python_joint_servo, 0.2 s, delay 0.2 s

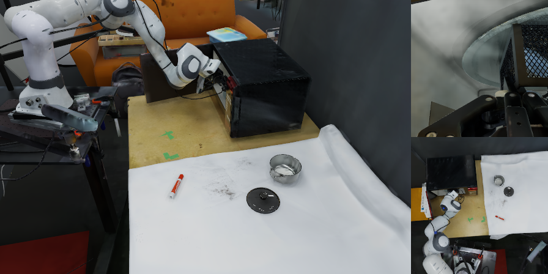R joints 47 79 -38 -82 -8 195 58, 786 252 117, 75 0 -66, 0 100 1, 3. Camera 670 -1122 899, -2 79 -62, 100 2 0
arm.servo_j([0.813, 1.382, -0.671, -1.430, -0.136, 3.400, 1.009])
arm.gripper.move(0.003)

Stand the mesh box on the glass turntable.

arm.servo_j([0.817, 1.376, -0.673, -1.443, -0.136, 3.406, 1.012])
arm.gripper.move(0.034)
